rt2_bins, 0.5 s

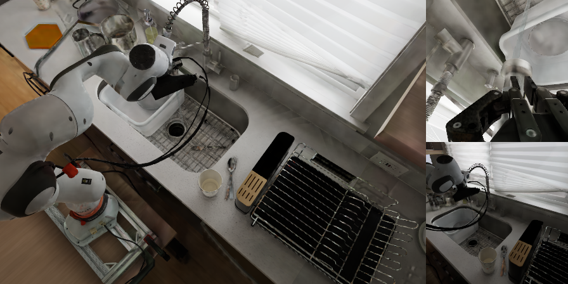R 542 84 220, 47 35 -81, -82 51 -26, 11. Camera 119 -528 1042, 33 30 -89, 67 -74 0

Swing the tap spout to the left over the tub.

0 133 175 128 128 128 97 223
